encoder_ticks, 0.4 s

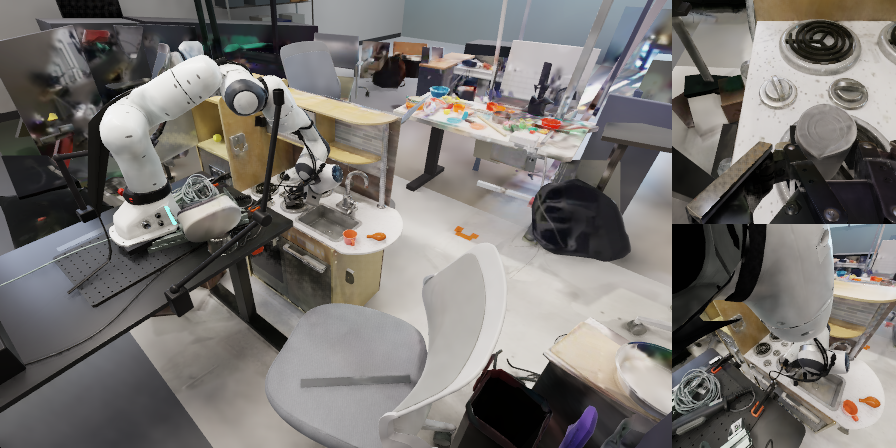R joints -27 64 7 -93 45 118 28, 538 -26 58, -6 80 -59, 100 8 0, 38. Camera -317 -1081 903, 60 54 -60, 67 -74 1
1742,2777,2124,990,2557,3395,2364,38

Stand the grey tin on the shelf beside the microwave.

1751,2685,2122,894,2596,3429,2409,0
